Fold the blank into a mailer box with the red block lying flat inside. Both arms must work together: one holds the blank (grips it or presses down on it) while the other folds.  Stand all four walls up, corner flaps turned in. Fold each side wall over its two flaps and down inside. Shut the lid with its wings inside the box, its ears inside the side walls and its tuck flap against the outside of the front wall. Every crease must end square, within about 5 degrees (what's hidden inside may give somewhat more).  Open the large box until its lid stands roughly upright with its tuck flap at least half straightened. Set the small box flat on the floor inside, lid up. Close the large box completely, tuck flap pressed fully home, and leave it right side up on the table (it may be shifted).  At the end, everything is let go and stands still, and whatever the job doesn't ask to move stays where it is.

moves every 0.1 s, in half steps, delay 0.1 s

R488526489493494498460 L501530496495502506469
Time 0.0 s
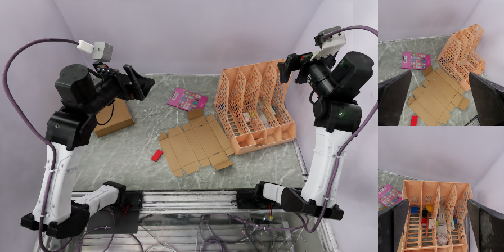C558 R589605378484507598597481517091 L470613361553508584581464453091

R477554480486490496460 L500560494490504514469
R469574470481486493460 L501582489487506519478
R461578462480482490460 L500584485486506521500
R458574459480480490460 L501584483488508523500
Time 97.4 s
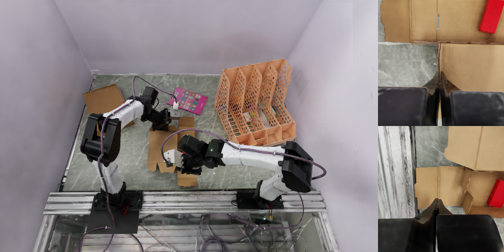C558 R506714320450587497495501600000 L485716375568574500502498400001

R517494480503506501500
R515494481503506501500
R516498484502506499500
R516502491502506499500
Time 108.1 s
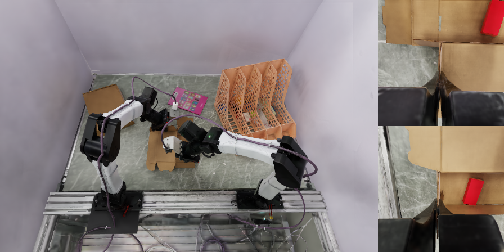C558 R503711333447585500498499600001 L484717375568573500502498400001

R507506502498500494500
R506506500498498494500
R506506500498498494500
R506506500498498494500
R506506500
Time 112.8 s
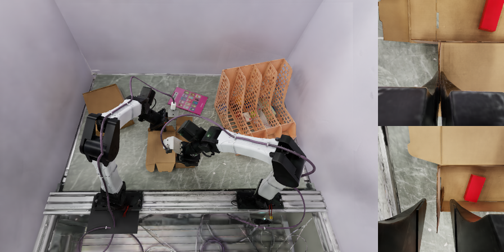C558 R505712333451587499497500600038 L483717375568574499502498400001

R485452500501500504514
R485448499502500506506
R489448497
R490448495
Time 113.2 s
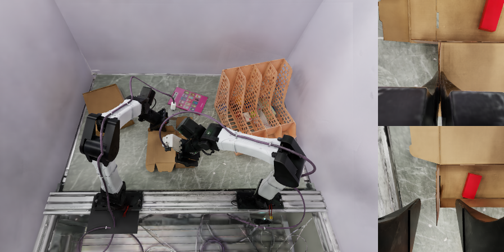C558 R505708334452588499498500600056 L483717375568574499501498400001

R491450484500498506500
R491454471500498506500
R492464463500498506500
R490468463502500508500
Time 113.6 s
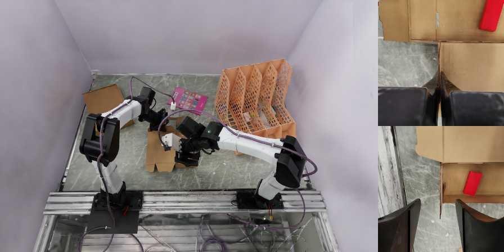C558 R505704331453588498498501600056 L482717375568574500502498400001

R490472469502502508500
R492480482502502508500
R495488483500502506500
R496492482
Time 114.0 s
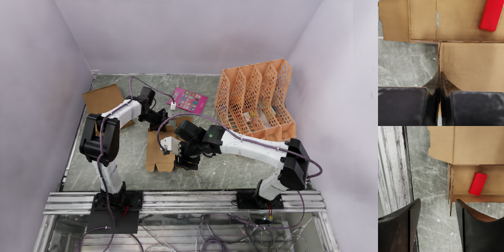C558 R504702327451587499497500600056 L482717375568574499502498400001

R497494478
R498492475
R497492478
R495492485502500506500
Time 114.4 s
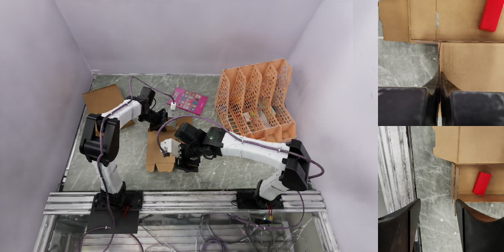C558 R504702325452588499498500600056 L482717375568574499502498400001

R495494491
R494494495
R494494495500500506500
R494494495500500506500
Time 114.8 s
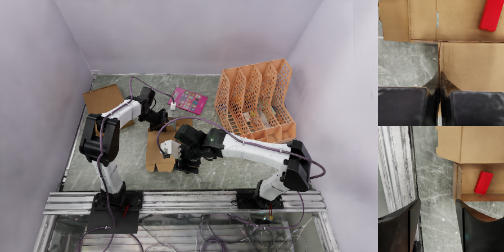C558 R504701324452588499498500600056 L482717375568574499502498400001

R494494495500500506500
R492494496500500506500
R491492497502500506500
R491494499
R494498500
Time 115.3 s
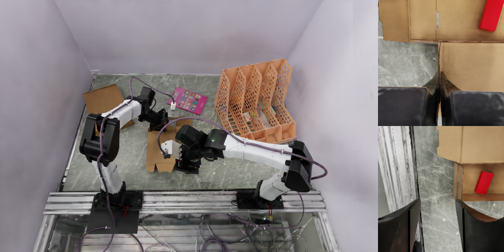C558 R504701323451587499498500600056 L482717375568574499502498400001

hold
hold
hold
hold
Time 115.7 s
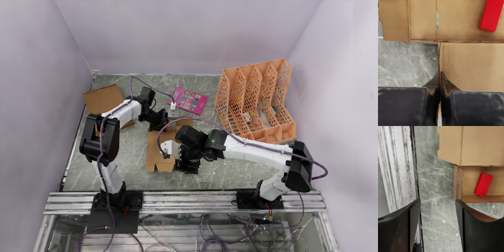C558 R503701323450586500498499600056 L482717375568574500502498400001

hold
R498514501
R497528499
R495540497
R491544497
R487532500
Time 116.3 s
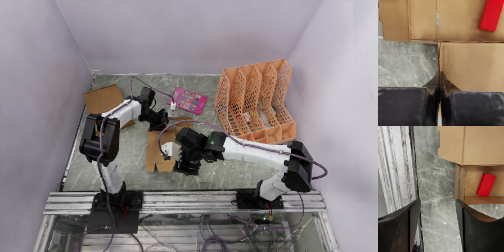C558 R504704323450587499498500600056 L482717375568574500502498400001

R487524504
R490520520
R492520534
R495522544
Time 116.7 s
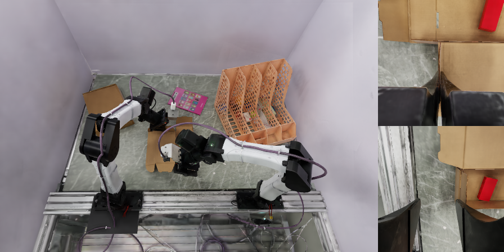C558 R503706323448586500498499600056 L482717375568574500502498400001

R495520552
R492518547
R485516540501492502500
R481518533501492504500
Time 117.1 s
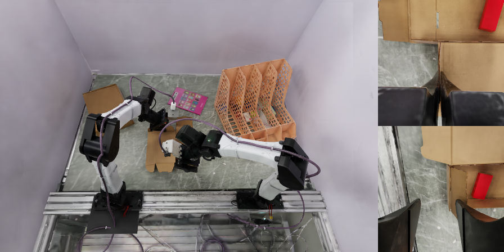C558 R504710329451587501501500600056 L482717375568574499502498400001

R481520531499492504500
R483516524499492504500
R485518519499494504500
R487518512501494502500
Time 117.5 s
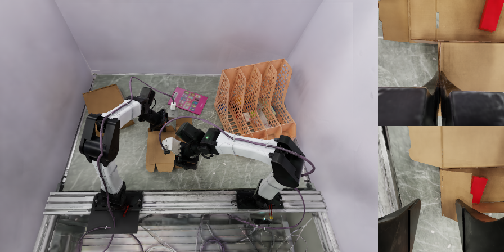C558 R503713332451587500500500600056 L482717375568574499502498400001

R490522509501494502500
R494528508497494499500
R498534507497494499500
R500536506497494497500
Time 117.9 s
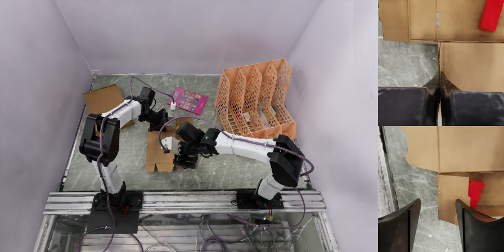C558 R502714334449586501500499600056 L482717375568574499502498400001

R501532504497496497500
R501524502
R499520503
R501518502
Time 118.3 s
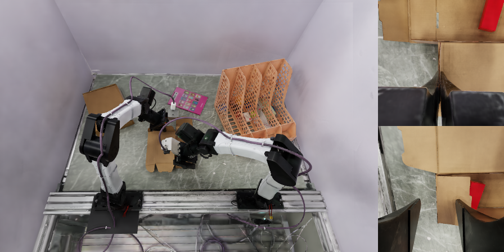C558 R502716334449586501500499600056 L482717375568574499502498400001

R503518501497496497500
R503518501497496497500
R503518501497496497500
R503512501
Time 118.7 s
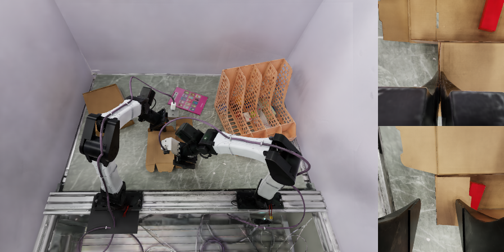C558 R502717334449586500499499600056 L482717375568574499502498400001

R502504499
hold
hold
hold
